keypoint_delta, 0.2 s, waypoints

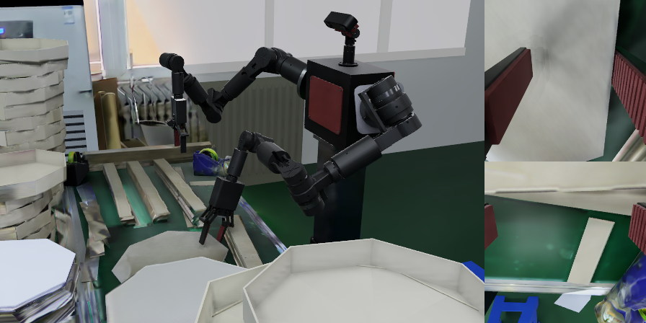R -256 732 2147, 0 100 -2, -36 2 93, 86. L -107 874 1619, -32 92 -21, 78 38 50, 55. Camera 920, 0 34 94, 100 0 0

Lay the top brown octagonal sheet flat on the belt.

R499498498500500500500500500 L501500500506503506499502499
